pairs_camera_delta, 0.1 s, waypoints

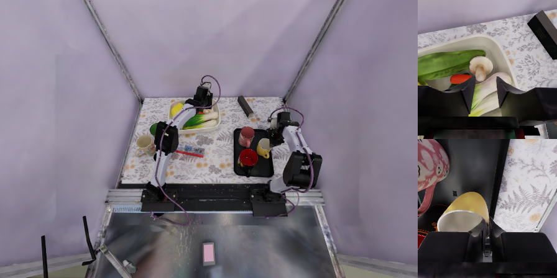R 373 35 970, 1 23 97, 100 -6 0, 6. L -9 -234 1085, 27 -38 89, 96 17 -22, 41. Camera 972, -1 -51 -86

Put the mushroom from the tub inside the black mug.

R: position x=+2 y=-1 z=+1 rotation rx=+0.2 ry=+0.0 rz=-0.1 grip=-5 | L: position x=-10 y=+17 z=+12 rotation rx=-2.9 ry=-4.1 rz=+5.3 grip=-1
